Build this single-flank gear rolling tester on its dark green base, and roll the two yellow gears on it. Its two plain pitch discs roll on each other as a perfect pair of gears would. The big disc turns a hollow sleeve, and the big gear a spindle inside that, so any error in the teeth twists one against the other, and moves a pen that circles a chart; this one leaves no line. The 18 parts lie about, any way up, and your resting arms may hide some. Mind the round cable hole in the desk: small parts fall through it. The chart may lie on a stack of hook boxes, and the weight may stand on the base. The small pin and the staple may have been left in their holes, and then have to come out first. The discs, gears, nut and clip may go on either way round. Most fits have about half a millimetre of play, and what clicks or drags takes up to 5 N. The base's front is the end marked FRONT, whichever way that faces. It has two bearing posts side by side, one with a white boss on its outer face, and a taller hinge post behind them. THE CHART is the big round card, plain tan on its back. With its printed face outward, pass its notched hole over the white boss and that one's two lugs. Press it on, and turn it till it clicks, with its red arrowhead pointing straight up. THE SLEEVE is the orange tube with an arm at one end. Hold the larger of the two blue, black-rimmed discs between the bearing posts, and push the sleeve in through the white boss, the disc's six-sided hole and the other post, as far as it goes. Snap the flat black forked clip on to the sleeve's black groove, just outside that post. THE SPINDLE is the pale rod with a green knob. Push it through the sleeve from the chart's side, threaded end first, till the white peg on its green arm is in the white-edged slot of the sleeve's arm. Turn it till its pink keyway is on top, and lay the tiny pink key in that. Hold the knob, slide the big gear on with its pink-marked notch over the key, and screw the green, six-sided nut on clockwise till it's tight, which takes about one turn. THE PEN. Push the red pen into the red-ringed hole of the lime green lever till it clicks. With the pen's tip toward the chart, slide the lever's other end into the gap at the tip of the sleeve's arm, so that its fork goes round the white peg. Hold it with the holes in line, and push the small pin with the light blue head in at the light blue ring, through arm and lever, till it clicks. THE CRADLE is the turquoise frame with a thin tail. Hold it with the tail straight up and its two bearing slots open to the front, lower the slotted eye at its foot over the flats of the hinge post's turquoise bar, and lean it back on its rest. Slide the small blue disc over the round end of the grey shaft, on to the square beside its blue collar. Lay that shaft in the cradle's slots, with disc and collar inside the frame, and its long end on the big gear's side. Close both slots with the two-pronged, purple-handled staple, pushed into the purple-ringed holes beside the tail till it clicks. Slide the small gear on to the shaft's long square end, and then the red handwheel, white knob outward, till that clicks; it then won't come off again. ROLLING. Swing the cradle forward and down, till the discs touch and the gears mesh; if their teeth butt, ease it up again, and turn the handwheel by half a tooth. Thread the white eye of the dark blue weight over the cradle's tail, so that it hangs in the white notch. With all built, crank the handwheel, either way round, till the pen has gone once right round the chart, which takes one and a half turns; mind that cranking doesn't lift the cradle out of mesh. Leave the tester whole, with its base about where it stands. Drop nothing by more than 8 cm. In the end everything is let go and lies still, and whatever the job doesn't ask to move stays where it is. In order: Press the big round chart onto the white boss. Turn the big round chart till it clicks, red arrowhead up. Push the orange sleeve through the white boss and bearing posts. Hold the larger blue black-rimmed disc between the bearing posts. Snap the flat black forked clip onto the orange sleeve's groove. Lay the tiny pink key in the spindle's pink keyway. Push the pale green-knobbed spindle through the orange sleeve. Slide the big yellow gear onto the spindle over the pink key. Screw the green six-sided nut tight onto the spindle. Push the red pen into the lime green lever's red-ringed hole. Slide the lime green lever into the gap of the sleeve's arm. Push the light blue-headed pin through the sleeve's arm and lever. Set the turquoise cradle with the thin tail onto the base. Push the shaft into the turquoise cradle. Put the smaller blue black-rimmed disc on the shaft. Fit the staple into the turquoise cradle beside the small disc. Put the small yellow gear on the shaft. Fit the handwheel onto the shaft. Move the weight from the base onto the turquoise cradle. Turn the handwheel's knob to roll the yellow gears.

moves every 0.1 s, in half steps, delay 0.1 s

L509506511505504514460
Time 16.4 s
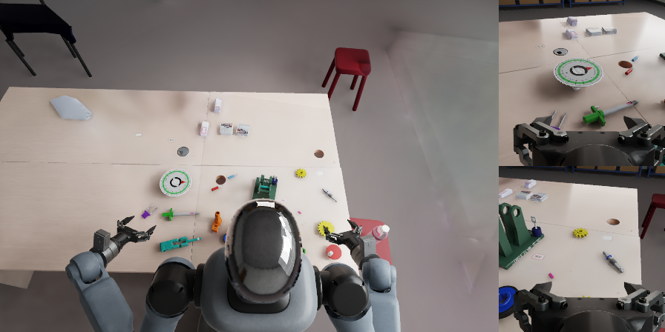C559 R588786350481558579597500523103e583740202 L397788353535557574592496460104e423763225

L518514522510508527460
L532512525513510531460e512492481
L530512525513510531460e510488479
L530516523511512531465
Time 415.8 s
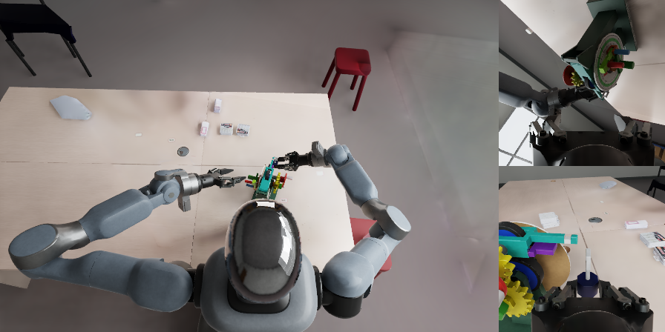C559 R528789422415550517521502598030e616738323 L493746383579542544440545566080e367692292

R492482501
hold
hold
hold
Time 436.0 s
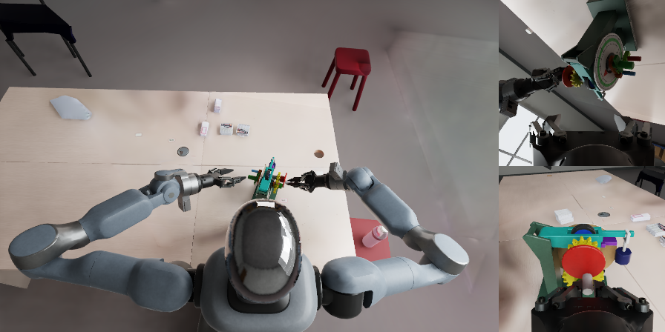C559 R542780391420555525530501595015e639720292 L493746383579542544440545566080e367692292

R506486519
R506486519
R504484516
R505484514
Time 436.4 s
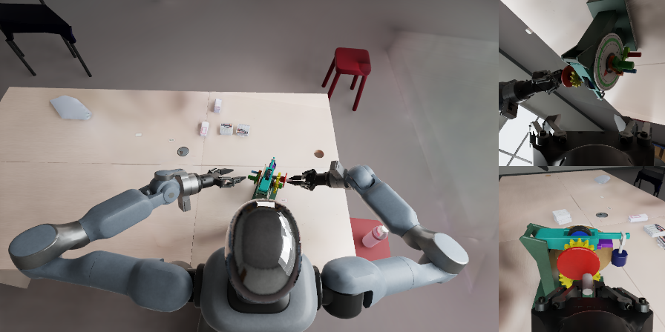C559 R543779393420555525531501595015e639720293 L493746383579542544440545566080e367692292

R503484514
R503484514
R503484512
R501484510
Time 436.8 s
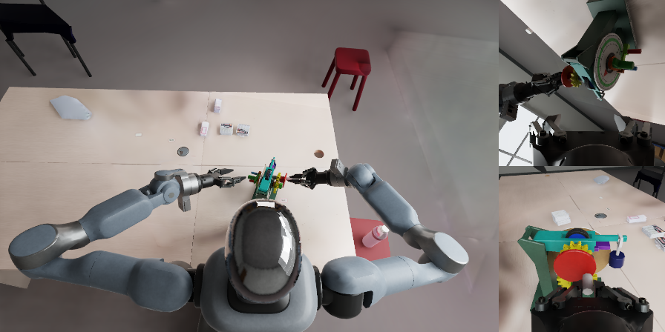C559 R543778394421555526531501595015e639719293 L493746383579542544440545566080e367692292

R501484510
R501484508
R501486508
R499490506
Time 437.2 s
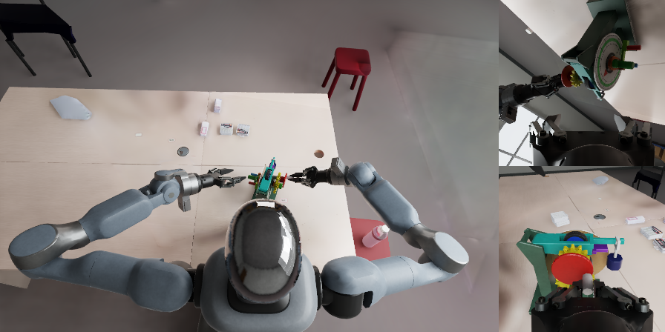C559 R543776395421555526531500595015e639719294 L493746383579542544440545566080e367692292

R499492506
R499492506
R501492506
R501492506
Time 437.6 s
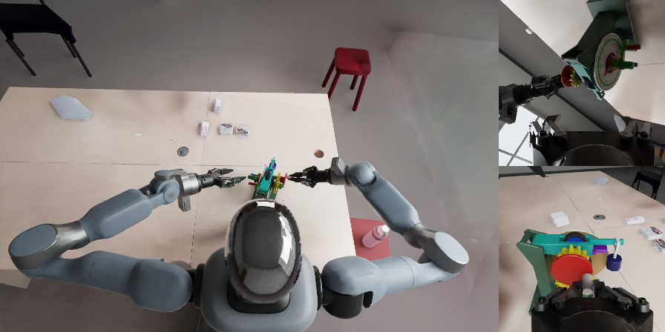C559 R543776395421555526531500595015e639719294 L493746383579542544440545566080e367692292

R500494504
hold
hold
hold
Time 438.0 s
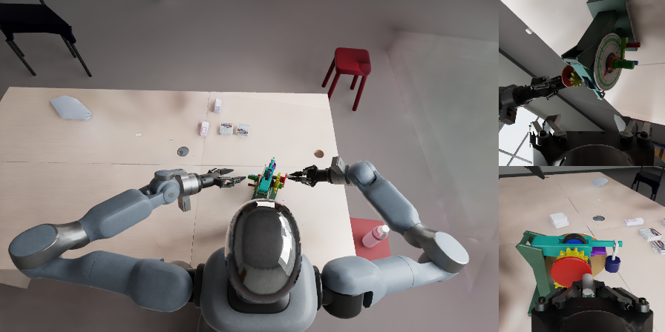C559 R543775395421555526531500595015e639719294 L493746383579542544440545566080e367692292

R500496502
R500490502
R500488502
R498490500
R500492498
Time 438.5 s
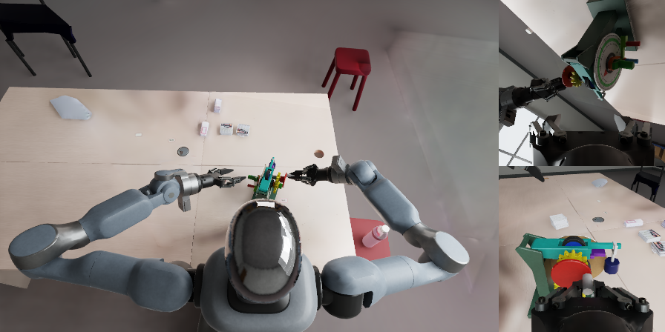C559 R543774396421555526531500595015e639719294 L493746383579542544440545566080e367692292

R500492498
R498492498
R498492496
R498492496
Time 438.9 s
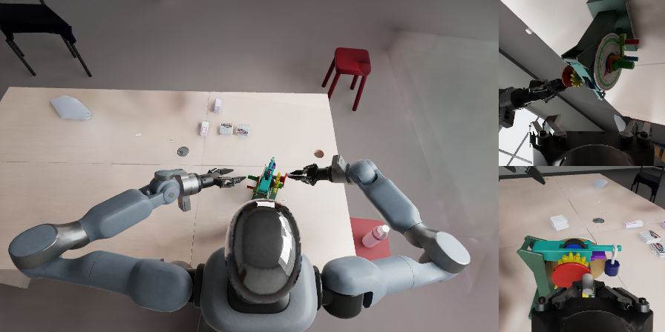C559 R543772395421555526531500595015e639718294 L493746383579542544440545566080e367692292

R498492496
R498492496
R496492496
R497494494
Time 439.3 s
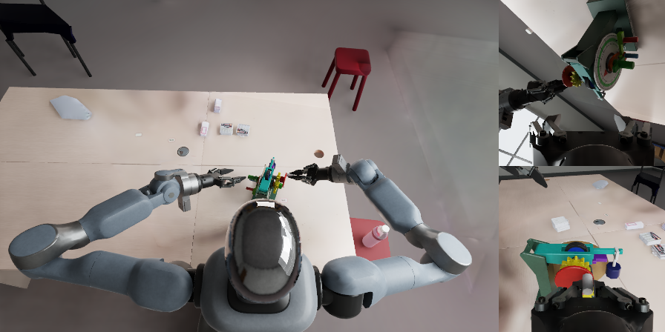C559 R543771394420555526531500595015e640718293 L493746383579542544440545566080e367692292

R499494494
R497494494
R497496494
R497496492
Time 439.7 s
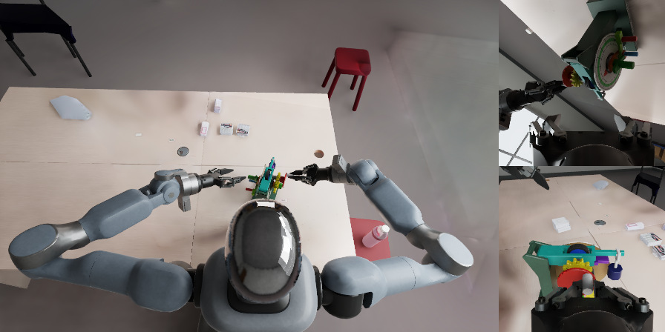C559 R542769393421555526531500595015e640717292 L493746383579542544440545566080e367692292

R497496492
R497496492
R497498492
R497498492
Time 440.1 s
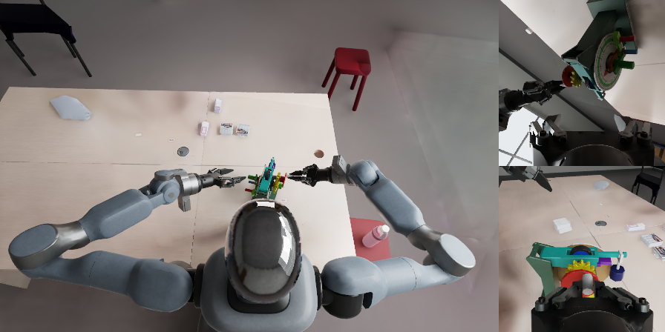C559 R542768392421555526531500595015e640716291 L493746383579542544440545566080e367692292

R497498492
R497500492
R497500492
R497500490
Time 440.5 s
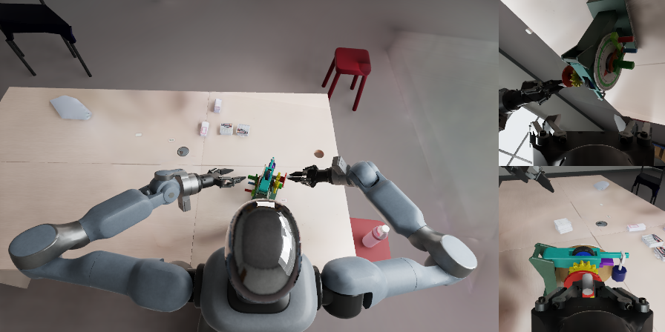C559 R541768391421555527532499595015e641715290 L493746383579542544440545566080e367692292

R497502490
R497502490
R495502489
R495504487
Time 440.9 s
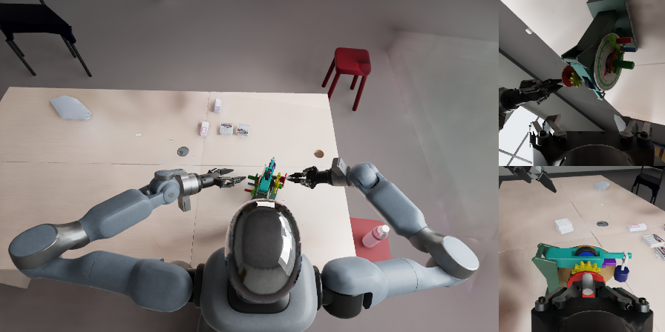C559 R541768389421555527532499595015e641715289 L493746383579542544440545566080e367692292

R497504488
R495506487
R495506489
R495506487
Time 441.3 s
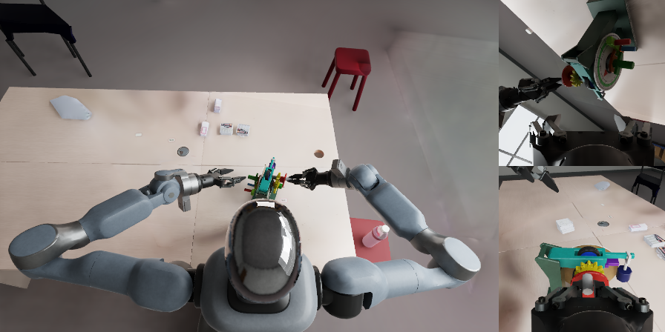C559 R541768388421555527532499595015e642714288 L493746383579542544440545566080e367692292

R495508487
R495508487
R497510488
R495512487
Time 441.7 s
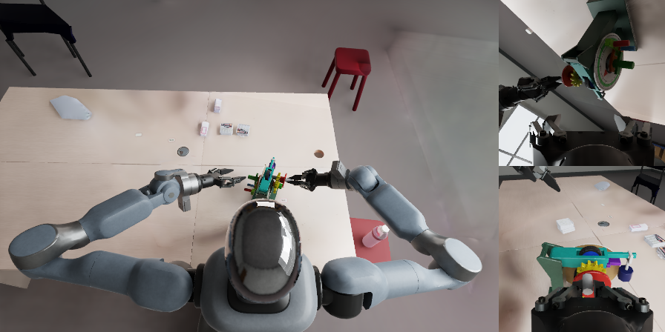C559 R540768387421554527532499595015e642714287 L493746383579542544440545566080e367692292

R495512487
R497512488
R497514488
R497516488
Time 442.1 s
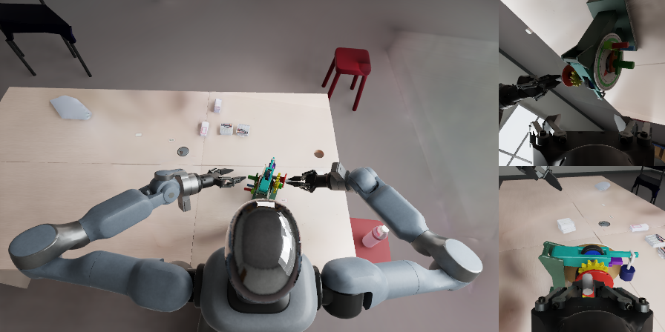C559 R540769386421554528532499595015e642713287 L493746383579542544440545566080e367692292

R497516488
R497516488
R497518488
R497520488
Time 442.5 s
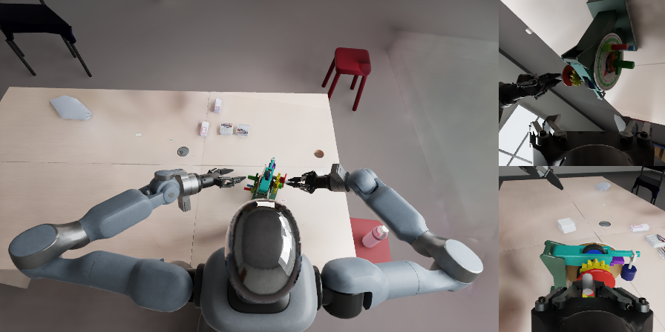C559 R540770386420554528532498595015e642713286 L493746383579542544440545566080e367692292

R497522488
R497524488
R499522492
R501520494
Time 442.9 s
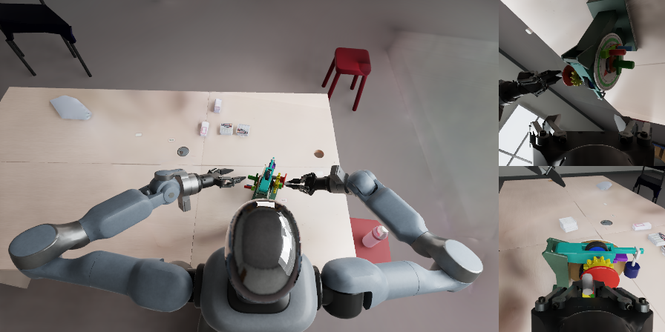C559 R539772384420554527532499595015e642713286 L493746383579542544440545566080e367692292

R500520496
R500520496
R500522496
R500520498
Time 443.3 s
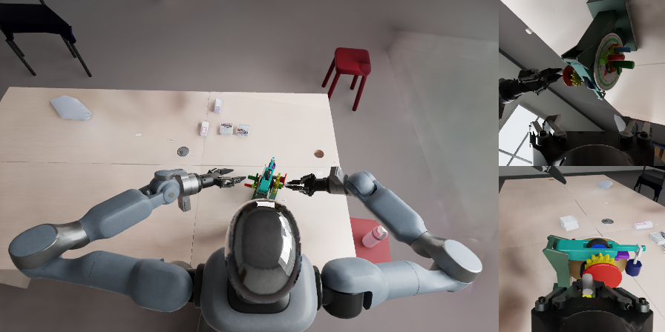C559 R539773384420554527531499595015e642714286 L493746383579542544440545566080e367692292

R502520498
R502520500
R502520500
R504520502
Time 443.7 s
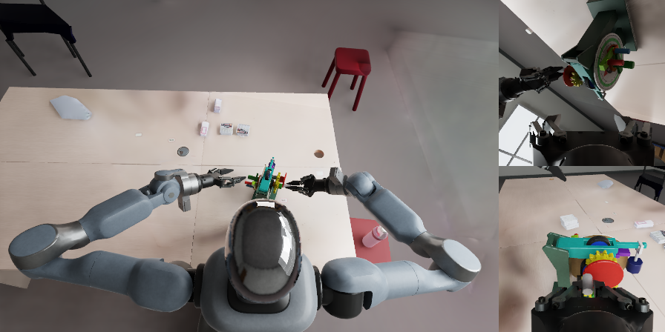C559 R539775384420554527531499595015e642714287 L493746383579542544440545566080e367692292

R504518502
R506518505
R506518505
R506516505
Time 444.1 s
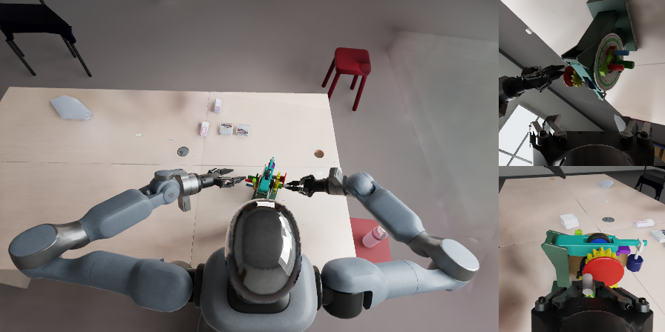C559 R539776385420554526531500595015e641715287 L493746383579542544440545566080e367692292

R506512503
R504510502
R504510502
R506510503
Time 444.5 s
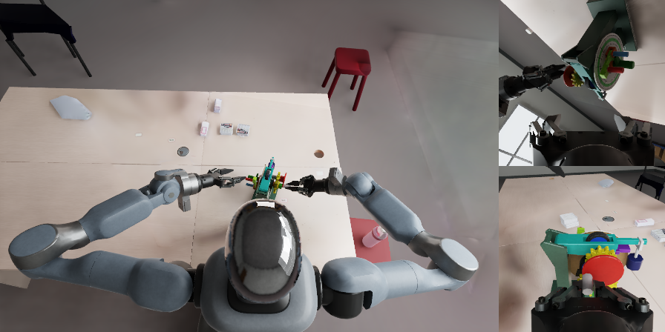C559 R539777385420554526531500595015e641716288 L493746383579542544440545566080e367692292

R504508500
R504506500
hold
hold
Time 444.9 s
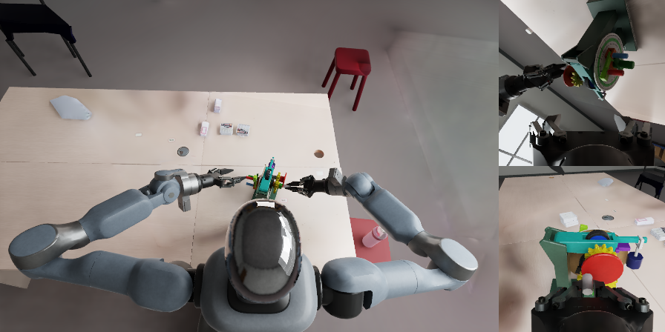C559 R539778385420554526531500595015e641716288 L493746383579542544440545566080e367692292

R504506502
R506510505
R507510507
R505506507
